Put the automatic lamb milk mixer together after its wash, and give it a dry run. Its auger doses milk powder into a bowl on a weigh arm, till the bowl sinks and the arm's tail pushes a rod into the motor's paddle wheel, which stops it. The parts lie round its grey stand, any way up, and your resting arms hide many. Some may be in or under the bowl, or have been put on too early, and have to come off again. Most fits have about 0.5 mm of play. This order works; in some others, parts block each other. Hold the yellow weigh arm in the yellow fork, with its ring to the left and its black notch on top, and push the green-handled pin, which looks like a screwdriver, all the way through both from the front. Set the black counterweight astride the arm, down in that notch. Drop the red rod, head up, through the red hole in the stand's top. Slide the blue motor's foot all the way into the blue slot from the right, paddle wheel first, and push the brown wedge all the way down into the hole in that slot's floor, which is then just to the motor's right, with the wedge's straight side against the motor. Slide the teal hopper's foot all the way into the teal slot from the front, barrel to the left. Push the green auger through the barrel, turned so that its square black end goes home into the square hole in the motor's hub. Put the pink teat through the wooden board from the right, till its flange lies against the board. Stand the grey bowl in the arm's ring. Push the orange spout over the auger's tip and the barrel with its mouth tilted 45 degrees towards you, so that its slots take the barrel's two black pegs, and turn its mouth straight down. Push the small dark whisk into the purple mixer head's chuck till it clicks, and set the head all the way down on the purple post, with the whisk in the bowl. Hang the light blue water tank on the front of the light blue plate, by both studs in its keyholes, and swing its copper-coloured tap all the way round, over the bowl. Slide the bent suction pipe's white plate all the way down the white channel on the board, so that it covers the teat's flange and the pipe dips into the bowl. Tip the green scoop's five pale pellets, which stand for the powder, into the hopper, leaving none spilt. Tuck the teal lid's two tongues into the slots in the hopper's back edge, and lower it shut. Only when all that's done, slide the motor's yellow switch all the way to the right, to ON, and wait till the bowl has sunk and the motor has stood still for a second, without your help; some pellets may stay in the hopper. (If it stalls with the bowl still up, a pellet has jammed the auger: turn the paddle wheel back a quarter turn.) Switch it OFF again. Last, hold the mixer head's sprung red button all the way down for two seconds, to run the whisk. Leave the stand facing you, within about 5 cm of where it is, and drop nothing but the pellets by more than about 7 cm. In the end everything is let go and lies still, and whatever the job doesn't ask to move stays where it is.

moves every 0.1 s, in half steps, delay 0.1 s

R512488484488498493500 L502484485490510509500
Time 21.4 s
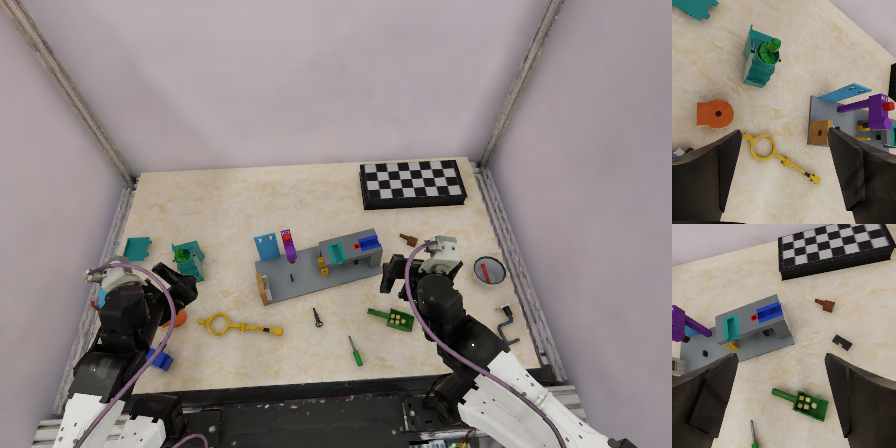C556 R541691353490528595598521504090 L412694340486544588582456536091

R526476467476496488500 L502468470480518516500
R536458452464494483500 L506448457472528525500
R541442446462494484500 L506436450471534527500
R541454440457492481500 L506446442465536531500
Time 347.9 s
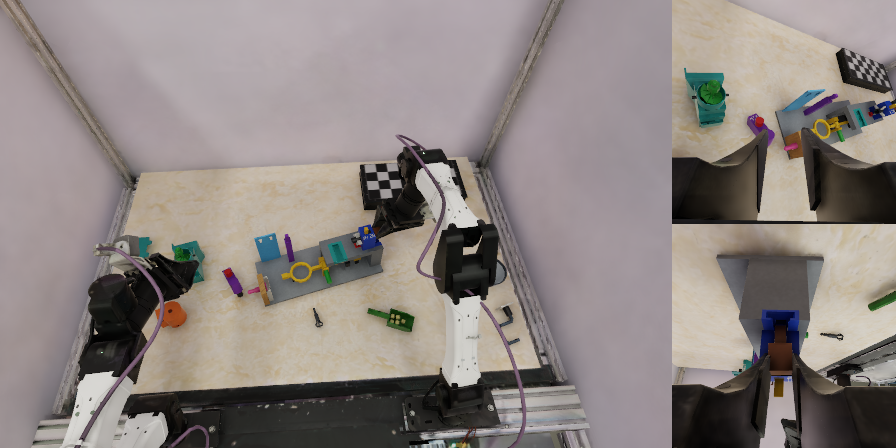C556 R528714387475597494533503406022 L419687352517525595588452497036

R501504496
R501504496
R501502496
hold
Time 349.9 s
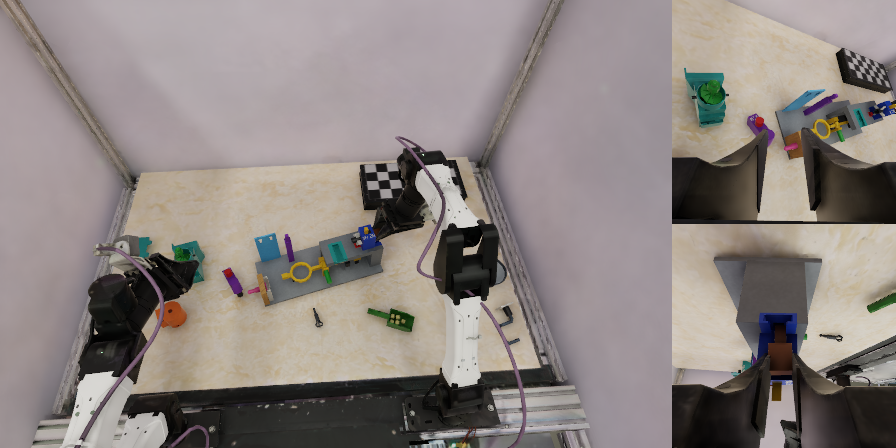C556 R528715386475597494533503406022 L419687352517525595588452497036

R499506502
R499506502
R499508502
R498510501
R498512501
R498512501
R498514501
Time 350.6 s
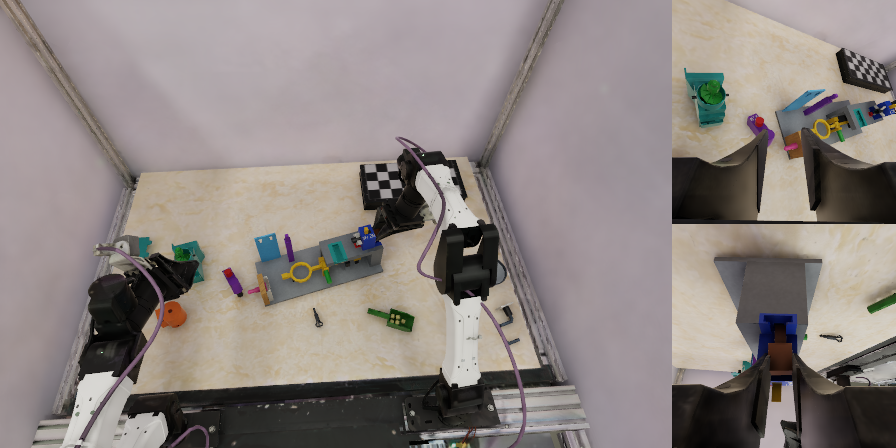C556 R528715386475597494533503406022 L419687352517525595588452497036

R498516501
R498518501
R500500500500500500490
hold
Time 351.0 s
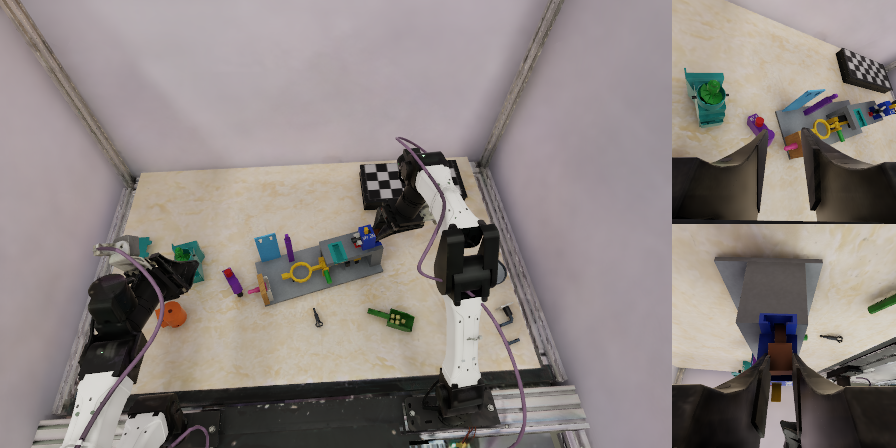C556 R528715386475597495533504406022 L419687352517525595588452497036

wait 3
R499502502
R499504504498500499490
R500504506
R500504506
R500506506
R500508506
R498508509
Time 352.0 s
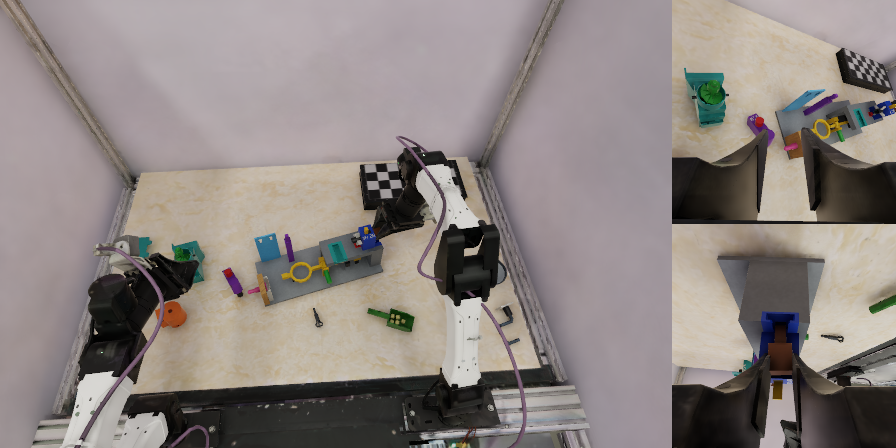C556 R528715386474597496533504406022 L419687352517525595588452497036

R498508509
R498514507
R499518502
R499518502
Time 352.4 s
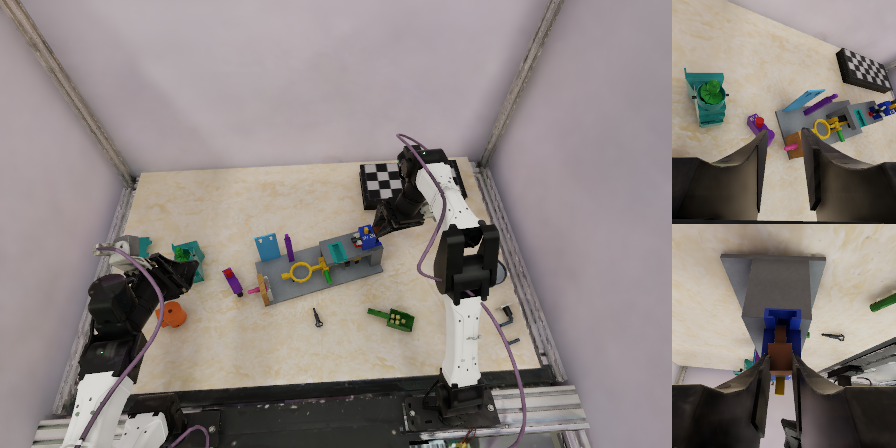C556 R528714387475597496533504406022 L419687352517525595588452497036

R499516502
R498516501
R500516500
R499514498
R501512498
R501512496
R503512495
R503512495
R504512493
R504512493
R504512493
R505512494
R505512494
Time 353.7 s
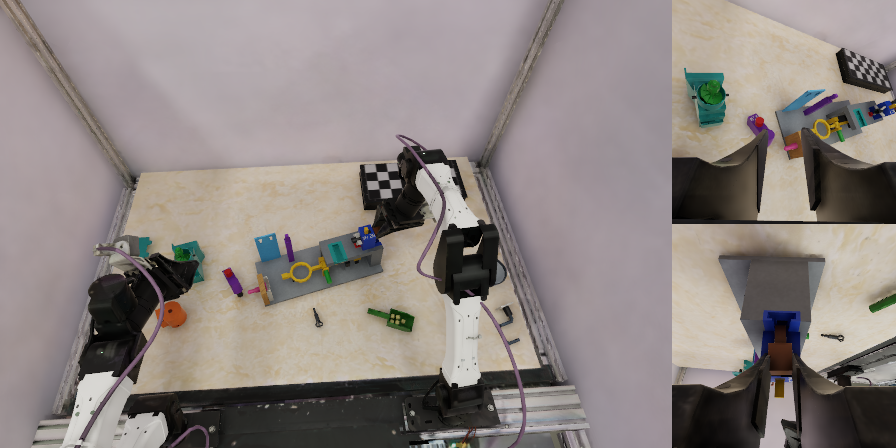C556 R528714387475597495533504406022 L419687352517525595588452497036

R503510497
R502508499
R501504504
R499504504
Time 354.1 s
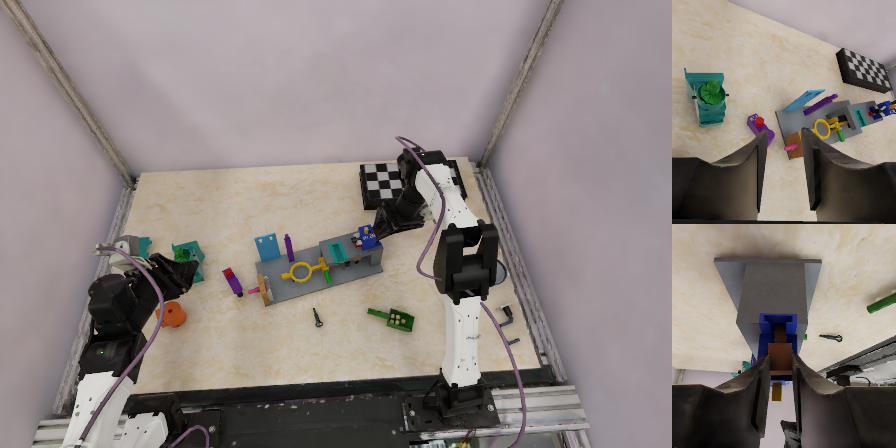C556 R528715386475597494533502406022 L419687352517525595588452497036

R498504507
R497504505
R499506504
R500506506
R500508506
R501508504
R501508502
R501508502
R499508502
R501508502
R501508502
R501508502
R499508502
R499506502
R501506502
R501504502
hold
R499504504
R499504504
R498502507
R496502509
R496502509
R496502509
R496502509
R496502509
R496502507
R497502505
R499502502
hold
R500504500
R501504498
R503504497
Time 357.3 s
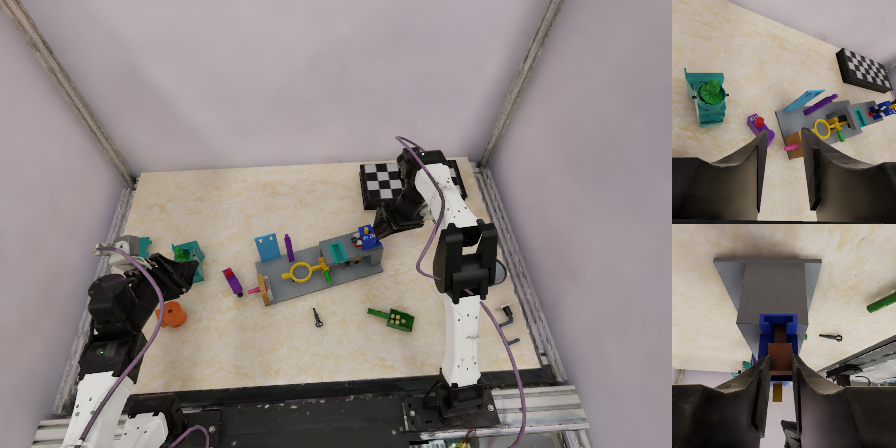C556 R528715386475597493533502405022 L419687352517525595588452497036

R503502495
R505502494
R505504494
R505504496
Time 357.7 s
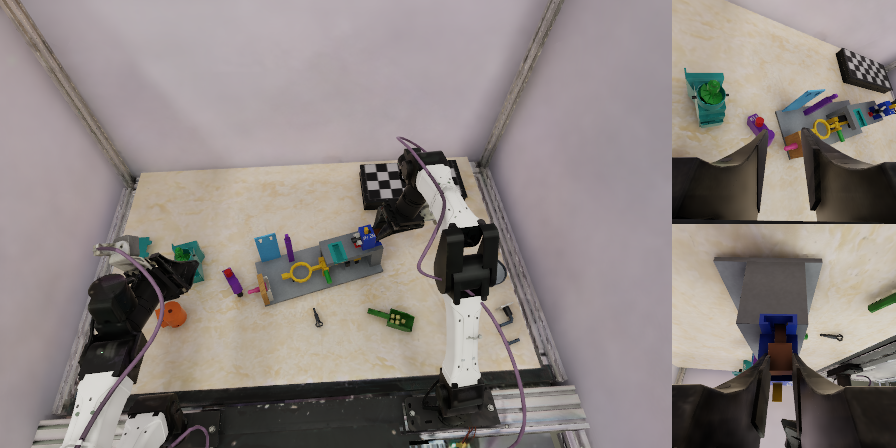C556 R528715386474596494532503405022 L419687352517525595588452497036

R505504496
R506504498
R504502499
R502502501
R503502503
R502502506
R500502506
R499502504
R501504502
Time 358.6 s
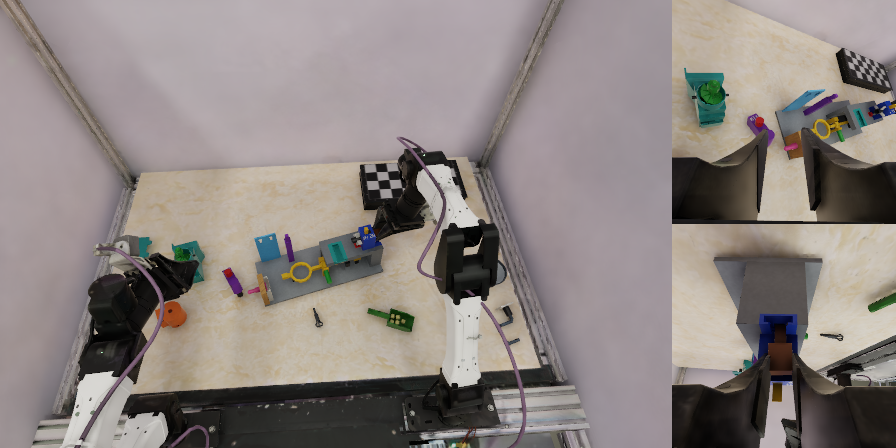C556 R528715386474596494532503405022 L419687352517525595588452497036

R501506502
R501506502
R501506502
R501508502
R501506502
R501506502
R501506502
R501506502
R501506502
R501506502
R501502502
R501496502
R501492502
R501486502
R501488502
R501488502
R501488502
R501488502
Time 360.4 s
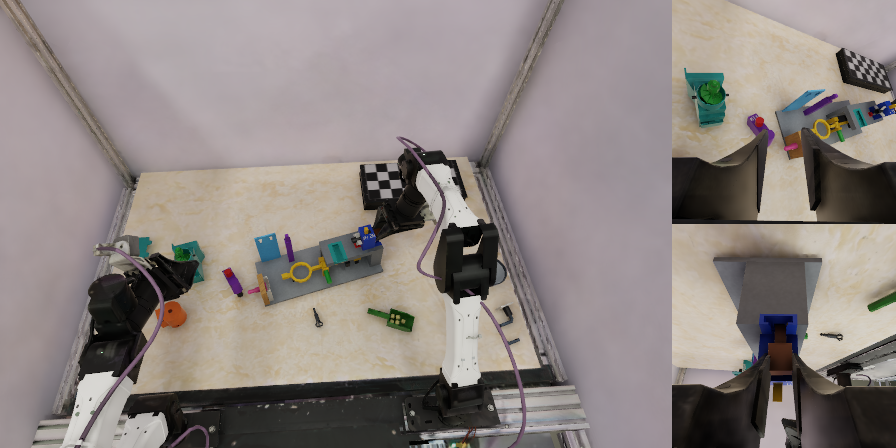C556 R528715386474596493532502405022 L419687352517525595588452497036

R501488502
R501488502
R498486501
R498484501
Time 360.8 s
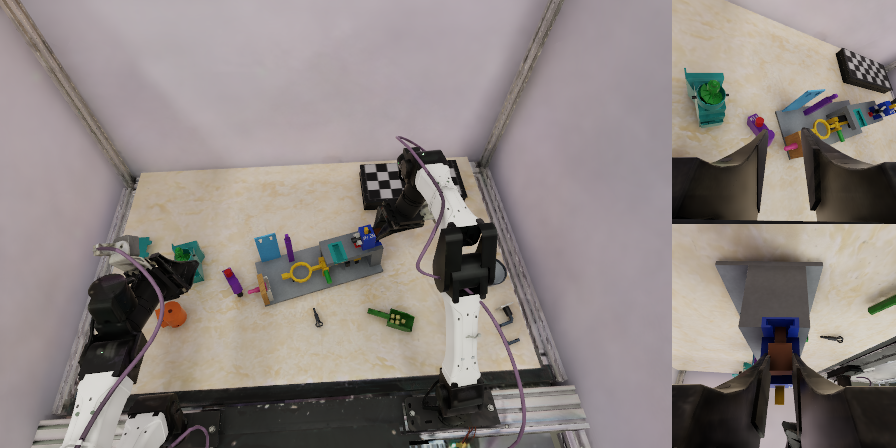C556 R528716387475597493532502405022 L419687352517525595588452497036

R498486501
R498490499
R497494497
R497494497
